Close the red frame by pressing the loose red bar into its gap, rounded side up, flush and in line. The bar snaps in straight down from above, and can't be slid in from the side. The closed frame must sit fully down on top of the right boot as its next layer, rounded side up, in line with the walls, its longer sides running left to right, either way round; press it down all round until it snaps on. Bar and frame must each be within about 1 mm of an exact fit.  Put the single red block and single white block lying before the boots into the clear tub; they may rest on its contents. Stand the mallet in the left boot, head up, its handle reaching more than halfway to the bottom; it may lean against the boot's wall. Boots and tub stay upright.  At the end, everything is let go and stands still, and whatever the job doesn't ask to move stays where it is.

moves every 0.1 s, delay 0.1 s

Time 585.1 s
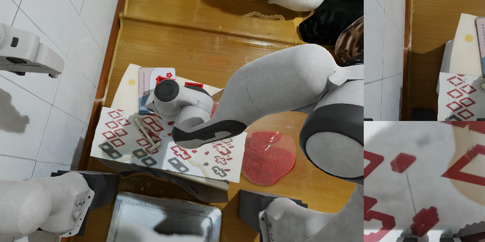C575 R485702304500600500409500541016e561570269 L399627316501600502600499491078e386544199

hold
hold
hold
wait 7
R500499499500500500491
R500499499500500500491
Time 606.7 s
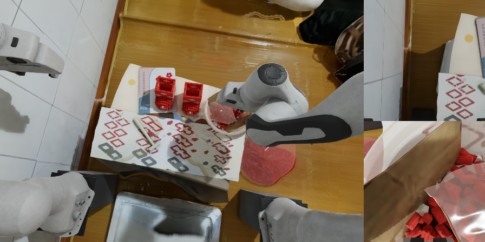C575 R552688309500600500404500527006e592548250 L399627316501600502600499491078e386544199

R500501497
R500501497499500499510
R500501497499500499510
R500500498500500499507
hold
hold
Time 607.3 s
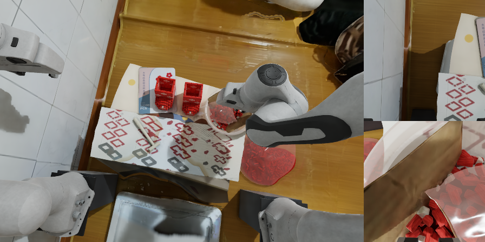C575 R552688308500600500404500527015e591548250 L399627316501600502600499491078e386544199

hold
R501485500
R500471500
R487462494500511500500
R475459488500521500500
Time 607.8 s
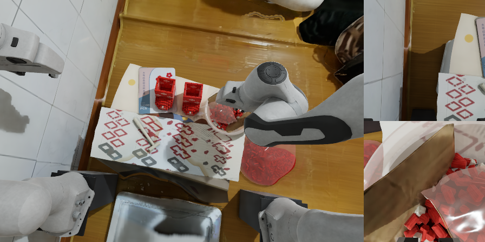C575 R550683308500600499405500531015e589546246 L399627316501600502600499491078e386544199

R464472481500529499500
R458486478500535498500
R454498476500538499500
R451505477500540501500
R451508479499541501512
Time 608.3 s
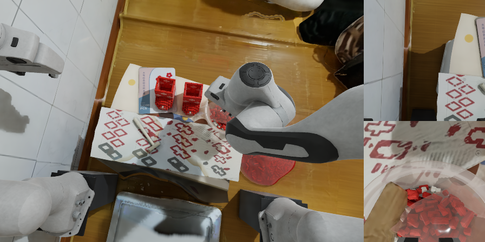C575 R533676300501600501427501568015e582542237 L399627316501600502600499491078e386544199

R451510482499541501512
R449512485499541502507
R446513488499541502500
R445514488498541503500
R444515488498541503500
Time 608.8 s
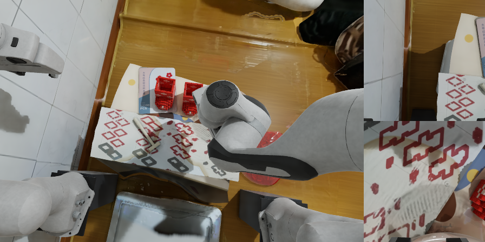C575 R515678291502600502471498596026e575544238 L399627316501600502600499491078e386544199

R444515489498541502500
R444516489497541502500
R444516489497540501500
R444516489497540501500
R444517489498541500500
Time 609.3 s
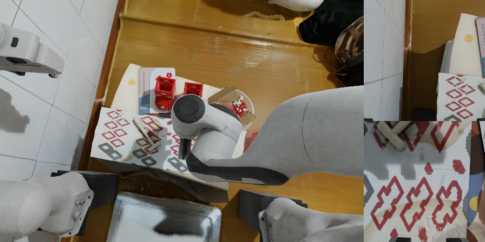C575 R496680283500600502523498597026e567547242 L399627316501600502600499491078e386544199

R444518489498541500500
R443518489498541500500
R443519489498541500500
R448519491498537500500
R452518493498534500500
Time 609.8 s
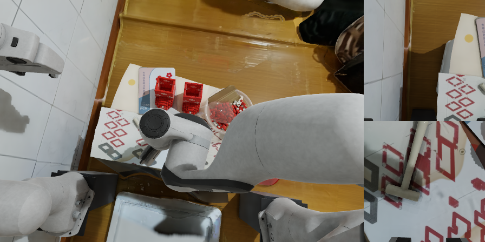C575 R477682275500600502568499573026e557552244 L399627316501600502600499491078e386544199

R467517498497523500500
R480515503497513499500
R489513507497507499500
R494511509497504499500
R494510507497503500500
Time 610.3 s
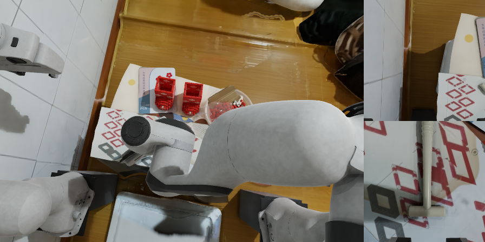C575 R470684274501600502580498559026e551555245 L399627316501600502600499491078e386544199

R494509505497502500500
R495509504
R496507503
R497504502
hold
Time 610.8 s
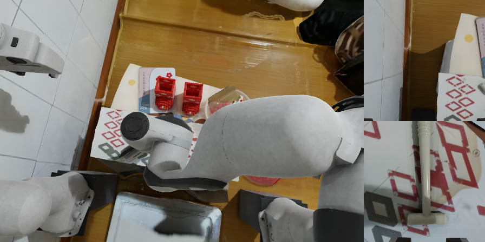C575 R469687275501600499582500557026e550557246 L399627316501600502600499491078e386544199

hold
R501497499
R502497499
R502498499
R502498500
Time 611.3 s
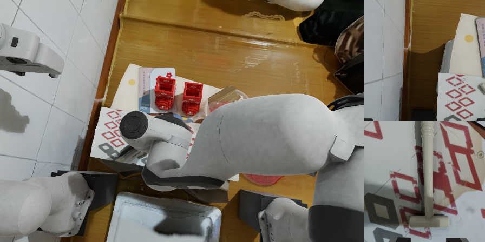C575 R468687275501600499582500558026e549558247 L399627316501600502600499491078e386544199

R502498500
R502498500
R502498500
R502498500
R502498499
R502498499
R502498499
R502499499
R502500498
R502500498
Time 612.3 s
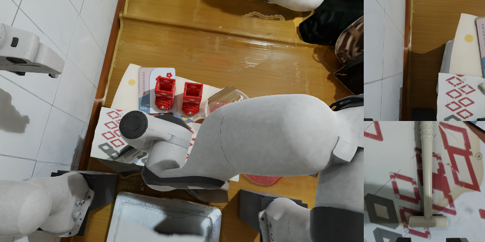C575 R468686275501600499581500558026e550557247 L399627316501600502600499491078e386544199

R502501499
hold
hold
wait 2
R496507504504500503500
R493513507508499506500
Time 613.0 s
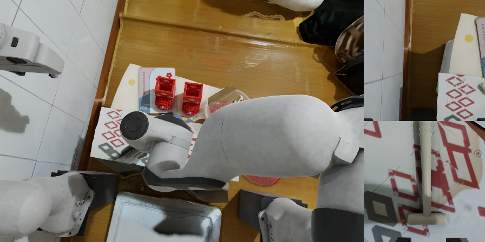C575 R469686275501600500581500558026e549557246 L399627316501600502600499491078e386544199

R490522511512499509500
R488529511514499511500
R488531508511499509500
R489532504508500507500
R491529502504500505500
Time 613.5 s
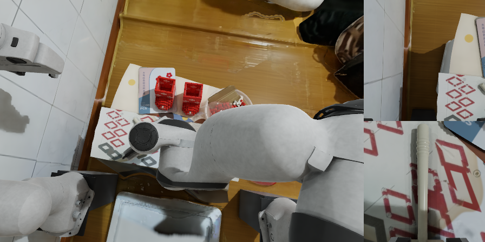C575 R467692279491599514580499559026e545560245 L399627316501600502600499491078e386544199

R491526502502500503500
R492525502
R491524503
R490520503
R489517502
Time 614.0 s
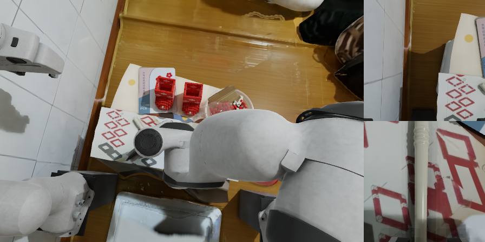C575 R467698279490598516580499559026e541563245 L399627316501600502600499491078e386544199

R489513502
R490511502
R490510502
R491510502
R492510502
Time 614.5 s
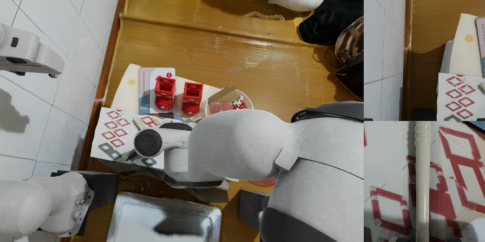C575 R466699279489598516580499559026e539564245 L399627316501600502600499491078e386544199

R494508502
R496505501
R498501501
hold
hold
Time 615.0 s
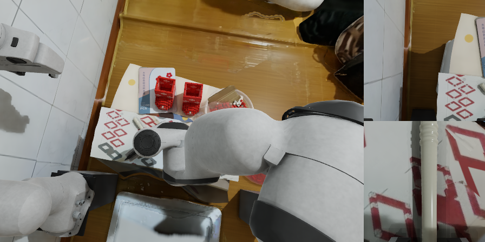C575 R464702280488598516580500559026e538567246 L399627316501600502600499491078e386544199

hold
R502499499
R502499499
R502499499
R502499499
R502499499
R502499499
R502499499
R502499499
R502499499
R502499499
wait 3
R501499500501500500479
R501499500501500500479
R501499499500500500492
R501499499500500500495
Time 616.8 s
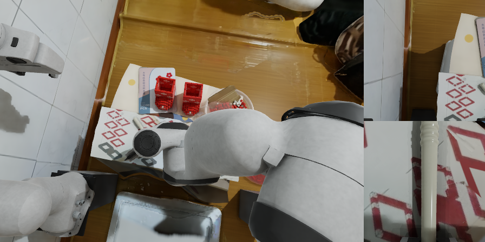C575 R465702280488598517580499560010e538567246 L399627316501600502600499491078e386544199

R501499500500500500495
R500499500500500501495
hold
hold
hold
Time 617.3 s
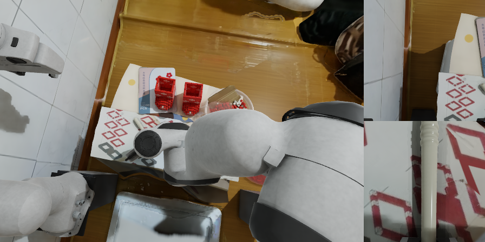C575 R465702280488598517580500560010e539566246 L399627316501600502600499491078e386544199

hold
R499484500500494500490
R499470500500487500490
R502450503498477498490
R507436507496470495490
R514433516493467490490
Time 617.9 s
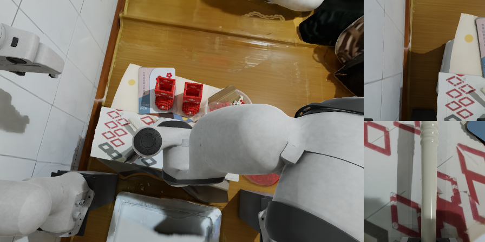C575 R463694280485598515571501570010e543562247 L399627316501600502600499491078e386544199

R518435521491466486490
R520442523490466482490
R517448524489466481490
R513451525489467480490
R510452526489467479490
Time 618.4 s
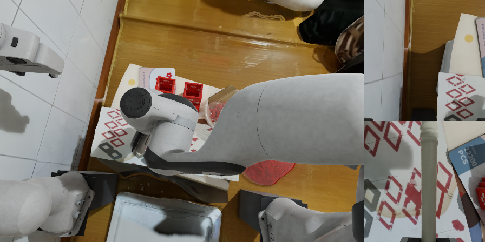C575 R472669291504600504534494594010e559553247 L399627316501600502600499491078e386544199

R508452527490468479490
R507452527490468478490
R506456529493469477490
R505462531495469476490
R501472532497470475490
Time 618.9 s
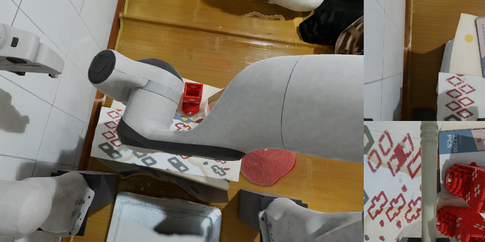C575 R479652301530595506498494600010e559552247 L399627316501600502600499491078e386544199

R499481533498472474490
R497490534500473473490
R496495535502475472490
R495498536504476472490
R495500536506477472490
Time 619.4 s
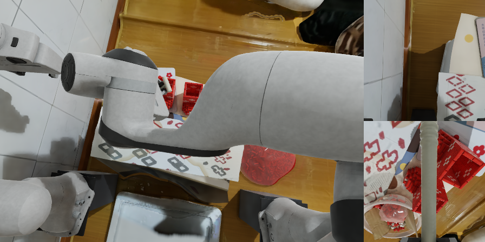C575 R482643315556577531458494591010e552557249 L399627316501600502600499491078e386544199

R496501536508477472490
R497501535510478473490
R498500535512479474490
R499500534514479475490
R500500530514481477490
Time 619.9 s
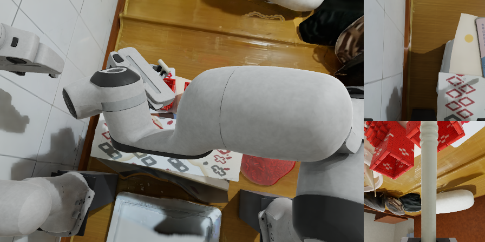C575 R482641329562548563431494572010e546562250 L399627316501600502600499491078e386544199

R502502525513483480490
R501503515507489486490
R501504507502494491490
R500504503499498495490
R499504501498499496490
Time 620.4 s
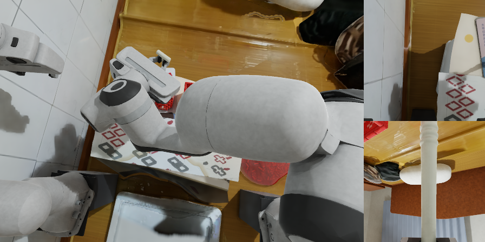C575 R482640335558529576421496561010e544563249 L399627316501600502600499491078e386544199

R499504501497500497490
R499505500497500497490
R500505501497500498490
R500505501
R499504501
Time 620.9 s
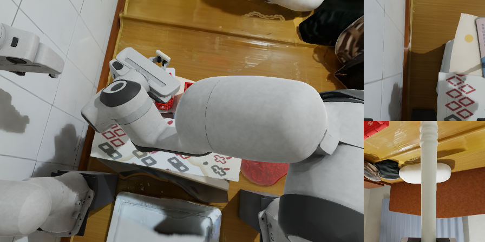C575 R482640335558528577420499560010e544564249 L399627316501600502600499491078e386544199

R499503500
R499502500
hold
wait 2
R499511500
R500523500
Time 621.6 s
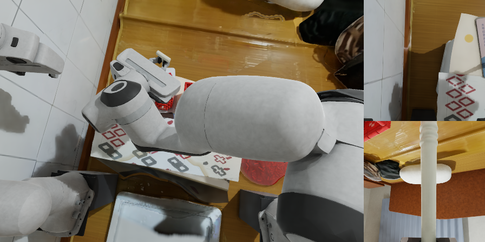C575 R482641335558529576420500560010e543565250 L399627316501600502600499491078e386544199

R500535501
R501542501
R501544501
R500542502
R500532503503500501490
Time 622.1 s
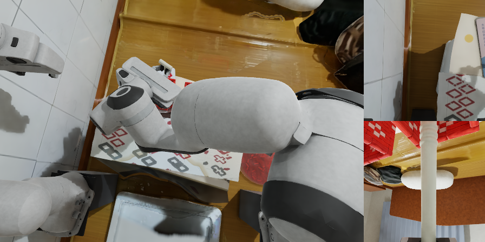C575 R483656334559531575421503561010e541569253 L399627316501600502600499491078e386544199

R501523504503500501490
R502516506504500501490
R503513506504499501490
R503512506504499501490
R504513505504498501490
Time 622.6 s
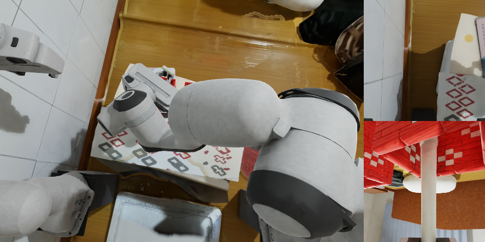C575 R485664335560531574422503562010e538574255 L399627316501600502600499491078e386544199

R503510504504498501490
R501506503504498501490
R500502502503498501490
R499499502503498501490
R499499502503499501490
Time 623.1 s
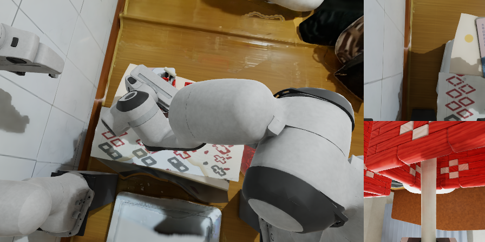C575 R486667336560531574422503562010e538575256 L399627316501600502600499491078e386544199

R499498502503499501490
R500499502503499501490
hold
hold
hold
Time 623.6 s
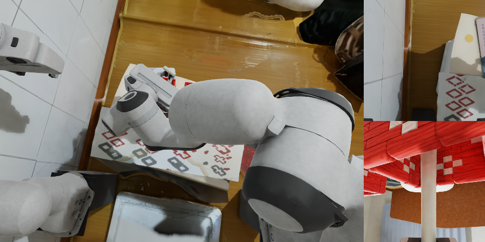C575 R485666336559529576421500561010e538575256 L399627316501600502600499491078e386544199

R502501499
hold
hold
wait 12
R500498500500500500521
R500498500500500500521
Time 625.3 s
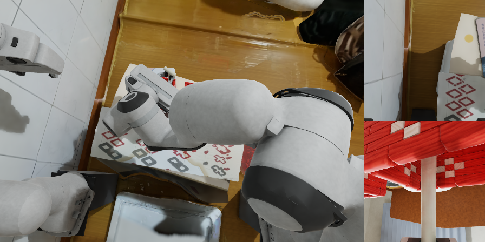C575 R486667336559529576421500561011e538575256 L399627316501600502600499491078e386544199

R500499499500500500520
hold
hold
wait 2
R493496490
R485492481
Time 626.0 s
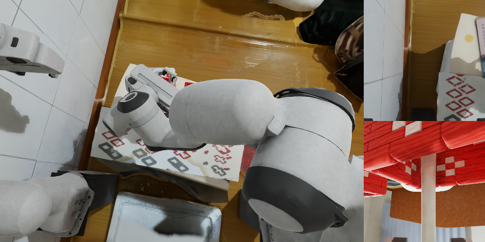C575 R486666336558529576421500561032e538574255 L399627316501600502600499491078e386544199

R477487469
R472484459499501501500
R472476454494502504500
R474469453490502507500
R479460456485502510500
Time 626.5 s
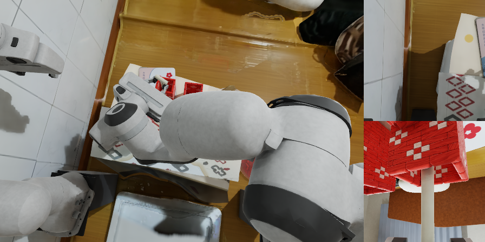C575 R475661323556533576420498560032e537571250 L399627316501600502600499491078e386544199

R483453458481502511500
R487456462480501511500
R489461467481500511500
R495477479486499508500
R499492488490499504500
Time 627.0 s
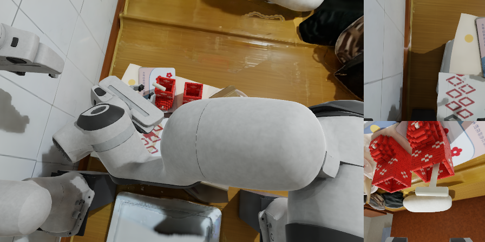C575 R469643310551553568421497561032e543561244 L399627316501600502600499491078e386544199

R501503495493499501500
R501509497494500500500
R499508497495500500500
R498507497495500501500
R497504498496500501500
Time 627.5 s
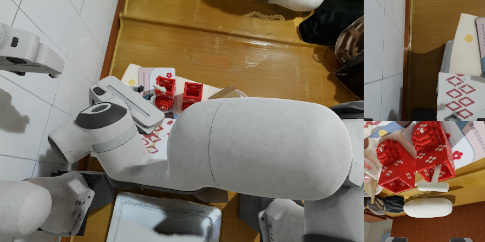C575 R470643309550556566421499561032e545559243 L399627316501600502600499491078e386544199

R497503500497500501500
R498502500
R498501501
R498501501
R498501501
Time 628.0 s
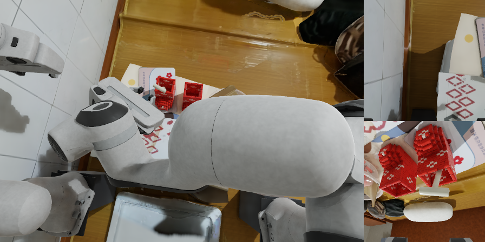C575 R469644309550558565421500561032e545559244 L399627316501600502600499491078e386544199

R498501501
R498501501
R498500501
R498500501
R498499501
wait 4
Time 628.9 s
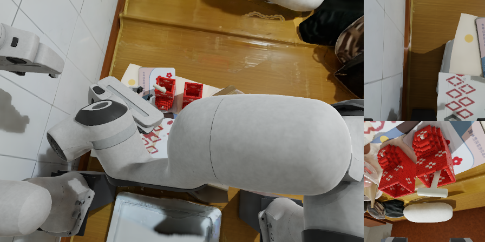C575 R469644309550558565421500561032e545559244 L399627316501600502600499491078e386544199

hold
hold
hold
hold
hold
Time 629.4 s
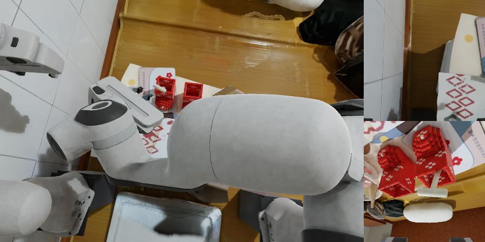C575 R469644309550558565421500561032e545559244 L399627316501600502600499491078e386544199

hold
hold
hold
hold
hold
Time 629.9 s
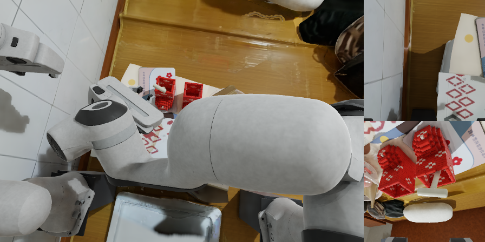C575 R469644309550558565421500561032e545559244 L399627316501600502600499491078e386544199

done
